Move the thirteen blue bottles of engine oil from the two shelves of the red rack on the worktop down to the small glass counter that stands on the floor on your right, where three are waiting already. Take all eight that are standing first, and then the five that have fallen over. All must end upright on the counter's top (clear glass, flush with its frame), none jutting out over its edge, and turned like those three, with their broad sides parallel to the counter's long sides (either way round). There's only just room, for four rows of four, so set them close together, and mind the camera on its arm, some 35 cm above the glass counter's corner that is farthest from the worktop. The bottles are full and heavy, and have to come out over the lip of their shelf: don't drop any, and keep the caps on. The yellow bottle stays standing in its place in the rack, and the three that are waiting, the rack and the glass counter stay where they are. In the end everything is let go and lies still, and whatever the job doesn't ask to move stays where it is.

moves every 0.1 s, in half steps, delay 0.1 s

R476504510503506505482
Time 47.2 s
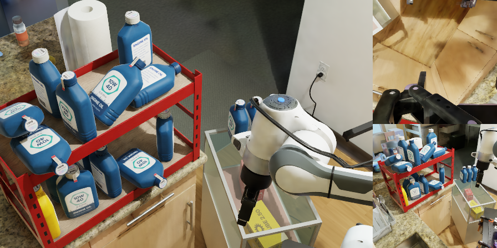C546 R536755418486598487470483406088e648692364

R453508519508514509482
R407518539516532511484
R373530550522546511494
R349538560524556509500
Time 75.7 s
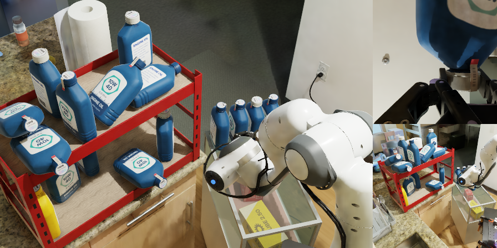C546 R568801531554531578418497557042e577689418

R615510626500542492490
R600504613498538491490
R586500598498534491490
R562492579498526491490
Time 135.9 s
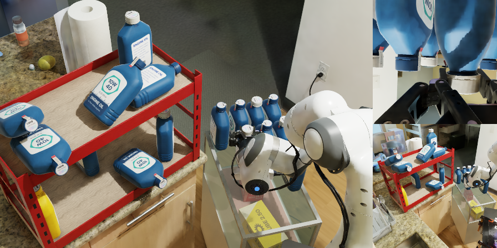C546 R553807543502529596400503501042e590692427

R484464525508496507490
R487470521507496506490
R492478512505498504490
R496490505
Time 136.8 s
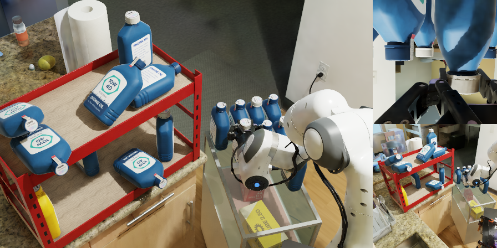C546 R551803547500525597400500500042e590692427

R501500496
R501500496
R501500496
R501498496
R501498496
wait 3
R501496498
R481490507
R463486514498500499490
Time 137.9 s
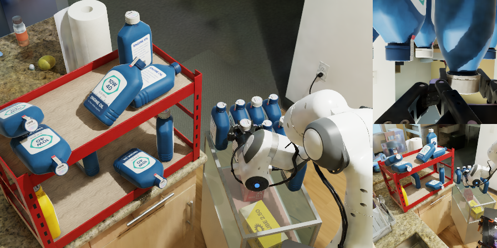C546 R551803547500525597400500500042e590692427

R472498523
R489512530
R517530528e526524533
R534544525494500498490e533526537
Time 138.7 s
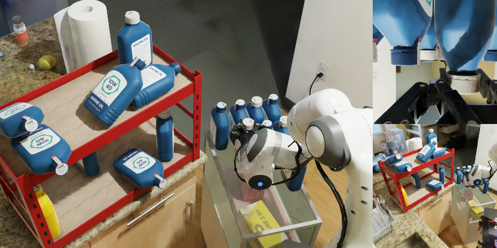C546 R554805549500526597400501500042e593693429

R504532514e536526534
R504528514
R504530514
R502530513
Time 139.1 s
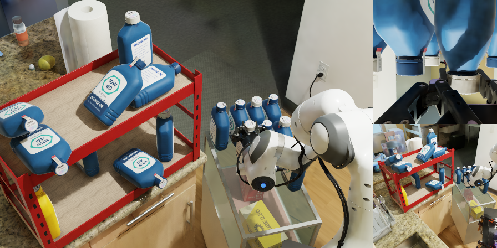C546 R556807549499526596400499499042e595695431

R497528512
R494522513e529526527
R494518513e528522525
R496514513
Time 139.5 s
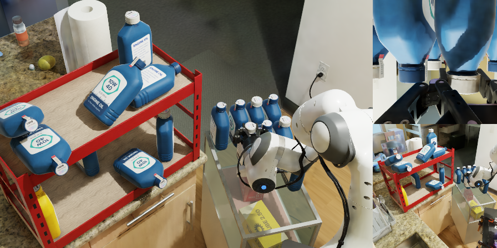C546 R556809549499526596400499499042e596696432

R498514514
R498512514
R496510513
R497508512
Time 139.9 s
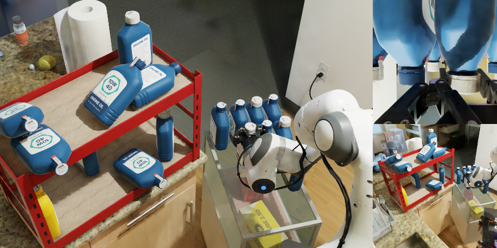C546 R556810549499526596400500499042e598697434

R497506510
R496502505
hold
hold
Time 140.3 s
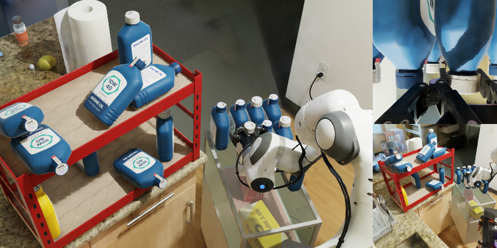C546 R556811551499526597400500499042e600698435

R499502496
R501502496
R501502496
R501502496
R501502496
R501502496
R501502496
R501502496498500499514
R501502496498500499512
R501502496498500499512
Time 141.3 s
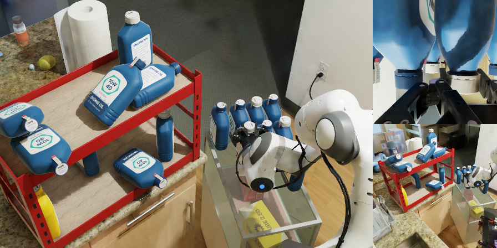C546 R555811551499526597400500499045e600698435

R500504494498500499506
R500510492
R500514492
R500514492
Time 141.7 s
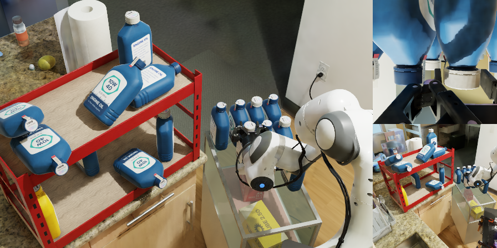C546 R555810552499525597400500499054e599698435

R500512492
R502510494
R501508498
R502504501
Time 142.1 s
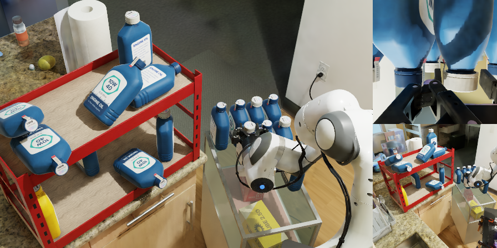C546 R555811551499526597400500499054e599698435

R501482502
R501462502
R490434491
R480410477
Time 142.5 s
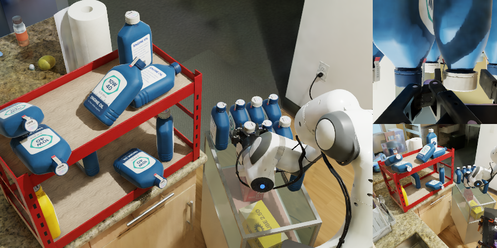C546 R555810550499527596400500499054e599697434

R449406441498502499500
R423412406496504499500e469432407
R406422382494504498500e461434401
R401428370495504496500
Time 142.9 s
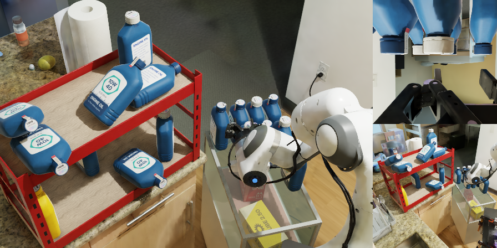C546 R546799544500529596400498500054e596690425

R405434370499502496500
R408438373
R406446380509494497500
R402452388514490496500
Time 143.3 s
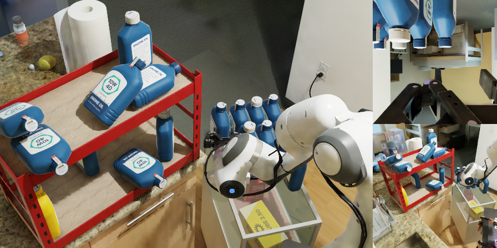C546 R528792525499533595400498500054e589684414

R389458409518490495500
R379464431518492497500
R364466453515494498500
R353470469513496500500
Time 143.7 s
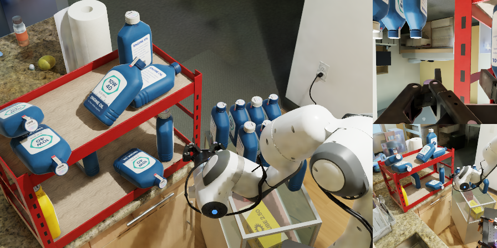C546 R510786510492526596400499492054e584682408

R343476487511498499500
R336482497508500500500
R334490505e431570586
R333494509504504499500e420578581
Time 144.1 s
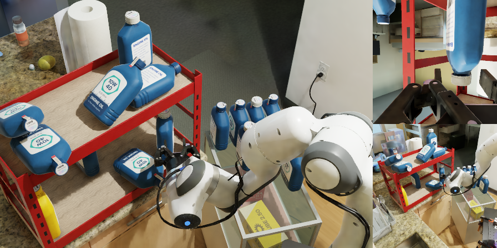C546 R486780504487520597401500487054e577686412

R332494511504504499500
R334494511504504499500
R335496514506504500500
R335496514506504500500
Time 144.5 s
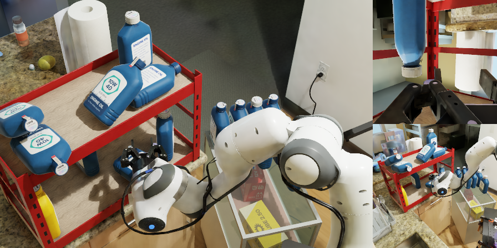C546 R461776501485516597401499485054e566695420

R333496515513502500500
R331496515516500501500
R340498513524496503500e388618504
R350502512528492504500e393618493
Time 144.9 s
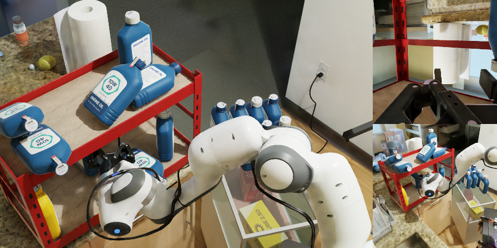C546 R436773498481511597402499481054e553707423

R383504513529494502500
R412504516524496503500
R450504521516500501500
R477504527510504501500
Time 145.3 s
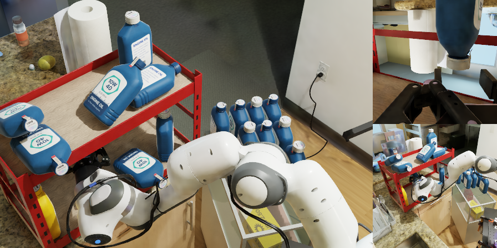C546 R418773496474499596404499474054e542718421

R495502525506506500500
R501502523506506500500
R503502520507506498500
R501504517505504497500
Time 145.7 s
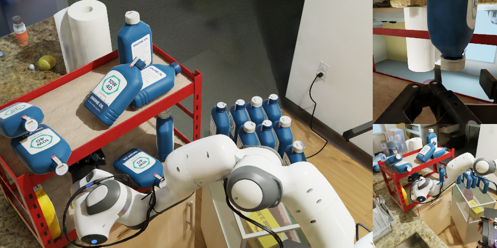C546 R416772497474498596404499474054e540721421

R502506513504504499500
R502506509
R503502505
hold
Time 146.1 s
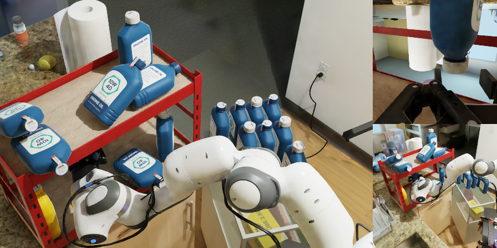C546 R417773499475496597403500475054e540722422

hold
R501496498
hold
hold
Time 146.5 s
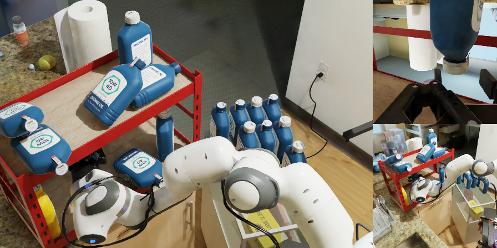C546 R416773499476495597403500476054e539723422

hold
R497496518498502499500
R492494535496502499500
R485492558494504498500
R478498573492502498500
R476506574492502498500
R477512570492500500500
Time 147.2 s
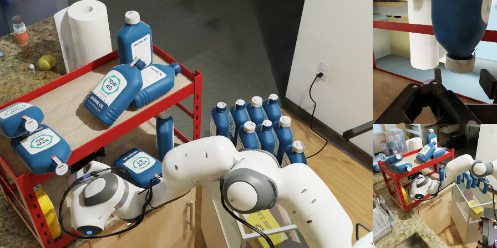C546 R415770506478495597403501478054e539726423

R480516554492500500500
R480516540494498500500
R484514525
R485512514
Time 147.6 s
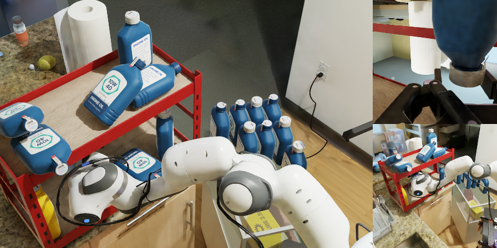C546 R414770513479497598402501479054e537730424

R486510506
R486508504
R489508503
R489508503
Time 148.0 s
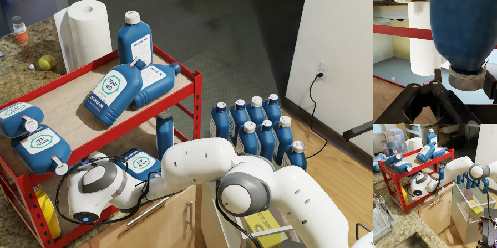C546 R414771514479497598402500479054e537732424

R493508504
R494506505
R497504503
hold
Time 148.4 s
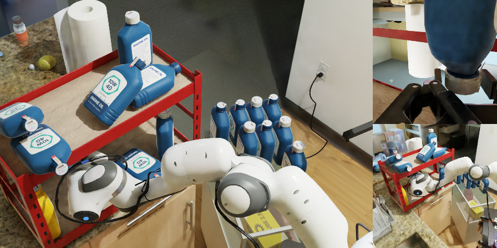C546 R412772515478498597403500478054e537733424

hold
hold
hold
R501498498500500500460
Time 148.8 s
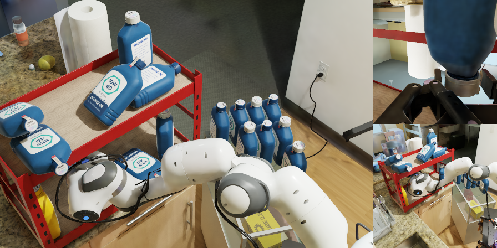C546 R412772515478498597403500478054e537733424

R501498498500500500460
R501498498500500500460
R501500498500500500460
R501500498500500500460
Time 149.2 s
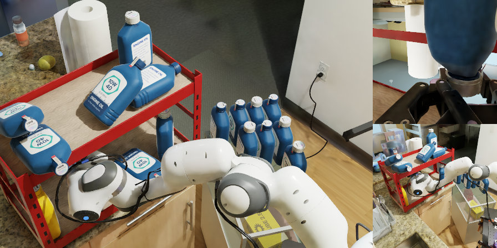C546 R412772515478498597403500478041e537733424

R501500498500500500460
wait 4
R509496490500502500490
R518492480500504500490
R527488473500506500490
R536484463500508500490
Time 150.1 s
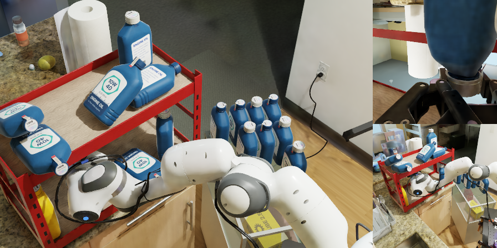C546 R412772514478498598402500478041e537733424

R544478457500508500490
R553474453500508500490
R562464452499508502490
R569456450499508502490
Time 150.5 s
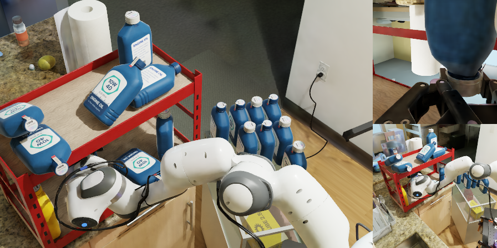C546 R415772509480499598402502480041e538729423

R576446447501508504490
R578438448503508503490
R580430449505508504490
R582422449507508504490
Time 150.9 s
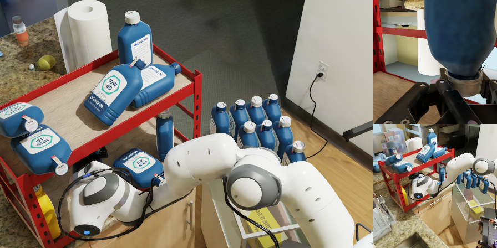C546 R420771502483502598402502482041e541721422

R581418451507508506490
R583416452508508507490
R581416451508508507490e547404453
R581416451509508505490e548406450
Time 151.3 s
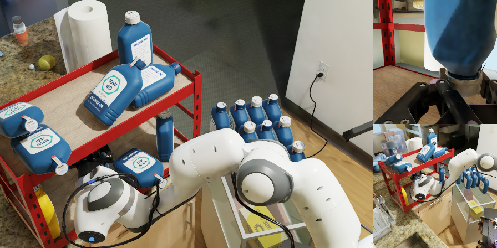C546 R427768494484503599401502484041e545713420

R582416447509508505490
R584414448511508505490
R590412437510506507490
R592410427510504507490
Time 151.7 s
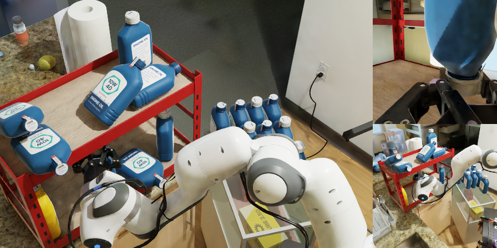C546 R433764486486504599401503486041e549705416

R599410419510504507490
R602408416511502505490
R614406425513504506490
R623406436513506506490
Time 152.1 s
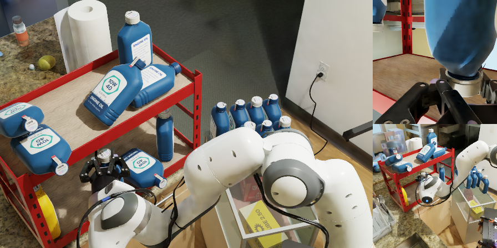C546 R441759474485505599401502485041e555695409

R645400462513512506490
R661396483515516506490
R680392514515522506490
R690392533513526506490
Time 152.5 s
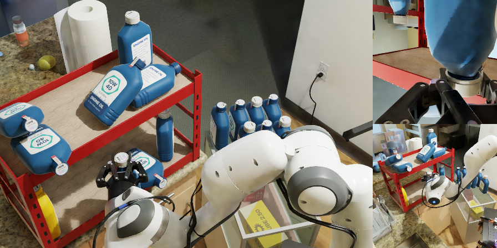C546 R457753468489505599401503489041e565686399

R697392552513528506490
R696392562512530508490
R694402572514530508490
R690412577514530508490
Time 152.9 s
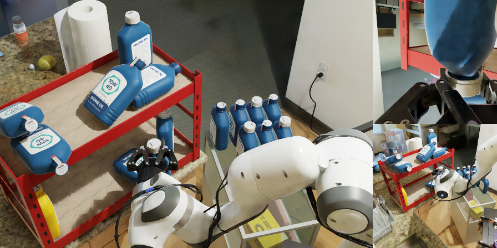C546 R480746476503504600400504502041e576678387

R681436587512526508490
R673456593510524507490
R658482601510522507490e535492481
R642500607511518505490e520496510
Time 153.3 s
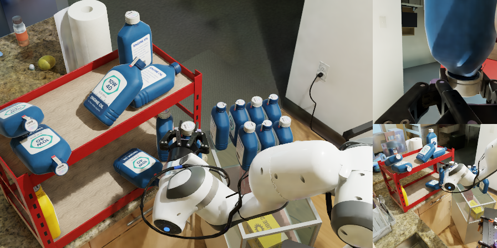C546 R504744490516503599401504516041e583676380

R618520614513512506490
R599540617511510505490
R577558619510506507490
R564572623508504507490
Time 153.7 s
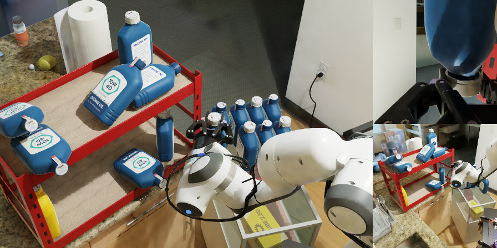C546 R523753506523502597403504523041e584677387

R556578629508504507490
R550578634510504507490
R546572635512504508490
R544566634513504506490
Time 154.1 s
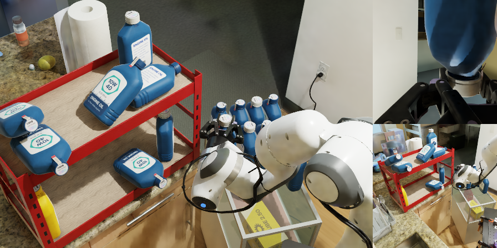C546 R532771522523504597403504522041e580681404

R538552620513506506490
R533536608515506506490
R523514584515504506490
R516496567515504505490
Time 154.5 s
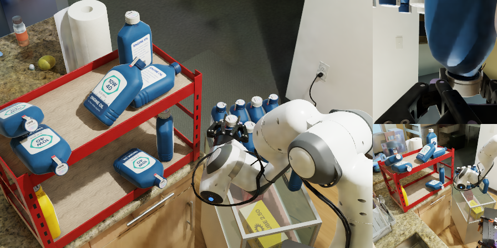C546 R538786536523505597403504523041e578690420

R509474547515504505490
R505458533515504505490
R504450522515502505490
R505446518515502505490
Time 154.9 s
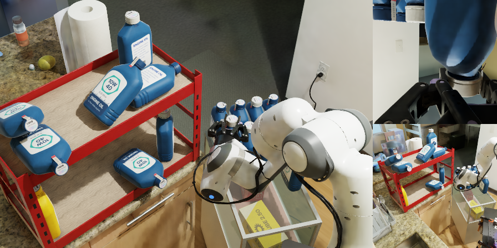C546 R539791542524505597403504524041e577694425

R508446515515502505490
R508446515515502505490
R507452512513502504490
R507464506508502502490
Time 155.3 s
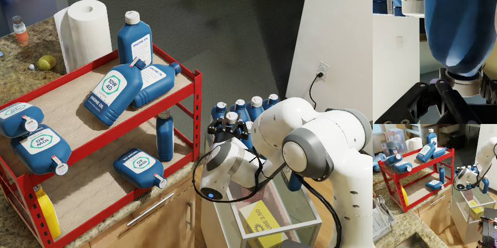C546 R539788543524501597403501524041e577694426

R506478500
R505488497
R504496495
R504502493
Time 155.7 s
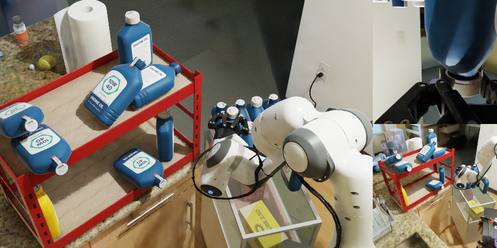C546 R540784545525498597403500525041e577693425

R502506492
R502506492
R502504494
hold
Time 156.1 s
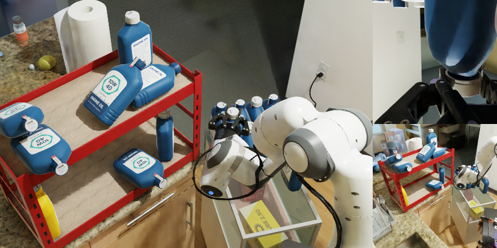C546 R540784544525498597403500525041e577693425

hold
hold
hold
hold
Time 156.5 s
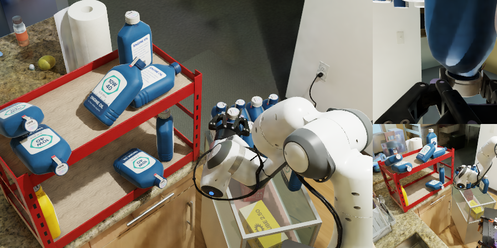C546 R540784544525498597403500525041e577693424

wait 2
R496518505
R491534508496498501490
R492554512
R494572515
R496584520
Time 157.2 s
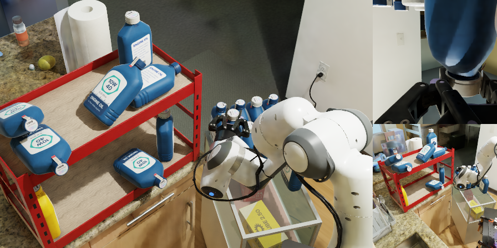C546 R540786543525500597403500525041e577694425

R495588524
R492582527
R490572528e494564563
R488560526506498500490e499558558
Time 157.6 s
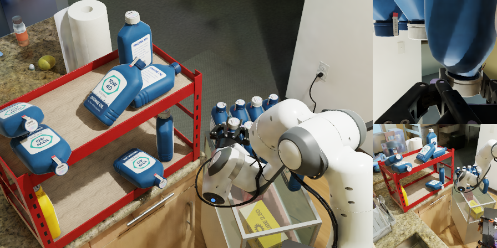C546 R541797543524503597403501524041e576698430

R491552524
R493544523
R494538521
R492534519
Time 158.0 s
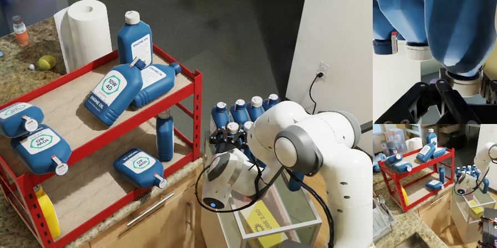C546 R541804545524502597403501524041e575703435

R492530519e517540541
R493532517e521540542
R494534515
R497532516
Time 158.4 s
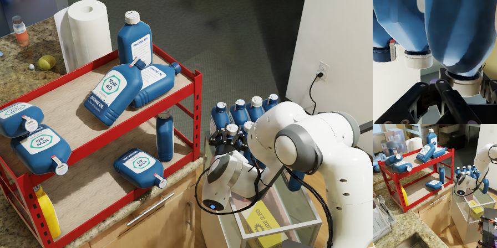C546 R541806545523501597403500523041e576705437

R496524513
R492518512
R492512512
R492510512
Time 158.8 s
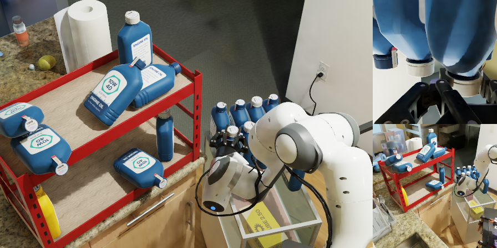C546 R541808545524502597403500524041e577707439

R492510512
R495512511
R498512508
R498508506
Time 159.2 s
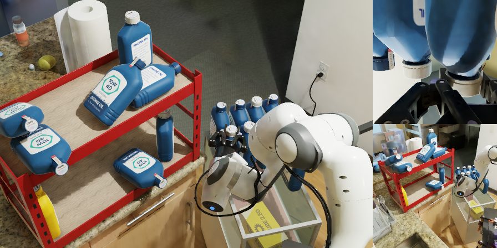C546 R540809547524500597403499524041e577709440

R499504502
R500504500
R501504498
R501504496
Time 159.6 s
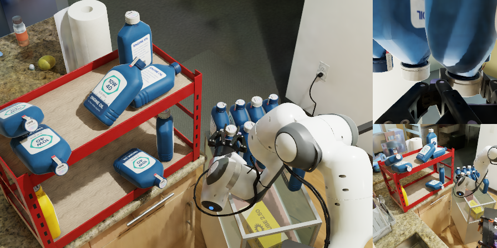C546 R540809547524499597403500524041e577710441

R501504496
R501504496
R501504496
R501504496
R501504496
R501504496
R501504496498500499526
R501504496498500499526
R501504496498500499526
R501504496498500499519
